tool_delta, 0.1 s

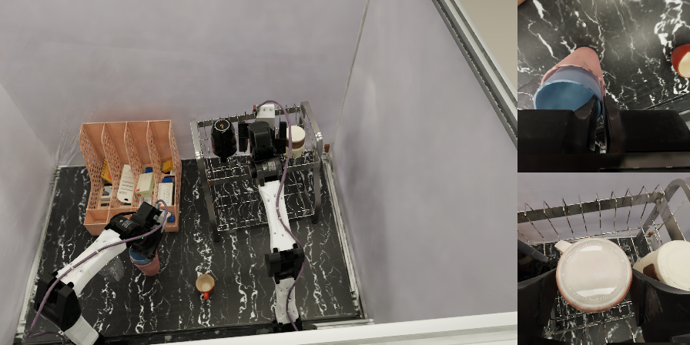R 13 1013 843, 2 37 93, 100 -1 -1, 88. L -348 1268 560, 11 96 27, 92 0 -40, 5. Camera 1419, 0 82 57, 100 0 0

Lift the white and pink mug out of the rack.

R502499511501502500501 L501501507499503499495
